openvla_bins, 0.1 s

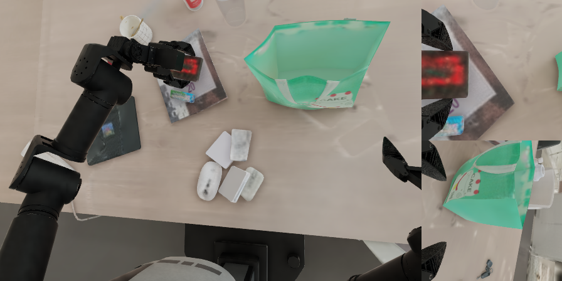R 400 -29 553, -14 -71 69, 89 -39 -22, 92. L -60 -226 855, 59 -2 80, -21 96 18, 75. Camera 851, -26 -8 -96

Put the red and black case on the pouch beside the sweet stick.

128 128 128 128 128 128 255 129 129 132 128 128 128 93
